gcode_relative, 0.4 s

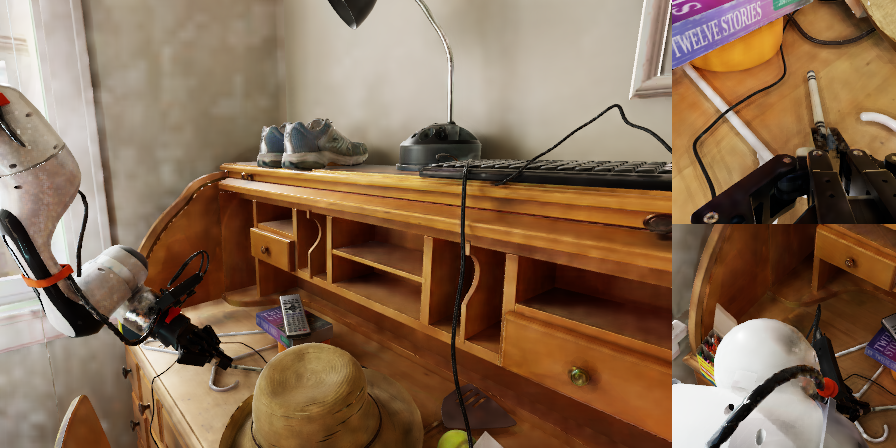R 679 -6 21, 47 -69 -55, -83 -56 1, 5. Camera 240 -654 469, 77 61 -20, 62 -79 -1

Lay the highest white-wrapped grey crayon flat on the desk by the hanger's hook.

G91 G1 X0.4 Y-0.1 Z0.3 A-0.5 B0.2 C0.1 S2.2
